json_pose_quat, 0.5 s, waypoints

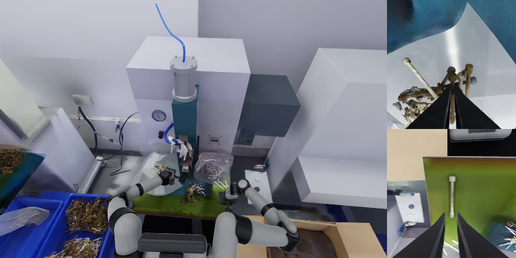R 344 -239 65, 0 0 -100, 5 100 0, 15. L 510 122 33, 22 5 -97, -96 20 -21, 5. Camera -122 -59 1201, 69 2 -72, 3 -100 0
{"right": {"position": [0.344, -0.239, 0.065], "rotation": [0.001, -0.026, -1.000, -0.002], "gripper": 0.015}, "left": {"position": [0.510, 0.122, 0.033], "rotation": [0.100, -0.631, 0.767, -0.053], "gripper": 0.005}}

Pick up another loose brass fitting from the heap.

{"right": {"position": [0.343, -0.239, 0.065], "rotation": [0.001, -0.026, -1.000, -0.003], "gripper": 0.016}, "left": {"position": [0.493, 0.112, 0.093], "rotation": [0.083, -0.555, 0.822, -0.099], "gripper": 0.001}}
